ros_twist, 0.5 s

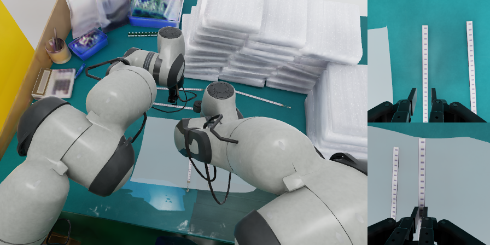R 475 -74 59, -1 0 -100, 13 -99 0, 10. L 669 83 51, -1 0 -100, 100 0 -1, 26. Camera 73 -45 954, 48 7 -87, 15 -99 0

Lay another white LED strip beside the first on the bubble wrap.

right_twist: {linear: {x: -0.021, y: 0.016, z: -0.001}, angular: {x: -0.01, y: 0.00, z: -0.16}}
right_gripper: {position: 0.000}
left_twist: {linear: {x: 0.000, y: 0.000, z: 0.000}, angular: {x: 0.00, y: 0.00, z: 0.00}}
left_gripper: {position: 0.026}
